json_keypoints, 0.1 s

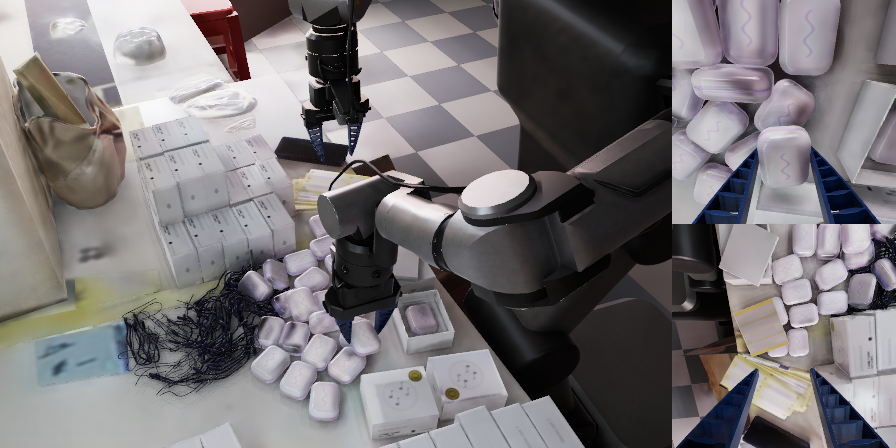R 283 -286 198, 0 17 -99, 100 0 0, 52. L 338 26 49, 1 0 -100, -100 -5 -1, 46. Camera 583 626 871, -23 -71 -67, -95 31 0
{"right": {"points": [283.3, -306.8, 316.1, 247.1, -286.4, 197.9, 319.2, -286.2, 197.8]}, "left": {"points": [336.7, 26.0, 169.3, 305.4, 24.0, 48.8, 371.4, 27.4, 49.8]}}

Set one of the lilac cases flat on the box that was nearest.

{"right": {"points": [283.2, -306.7, 316.0, 246.7, -286.3, 197.8, 319.4, -286.1, 197.8]}, "left": {"points": [338.9, 24.2, 215.6, 311.5, 21.8, 95.0, 371.6, 24.8, 96.3]}}
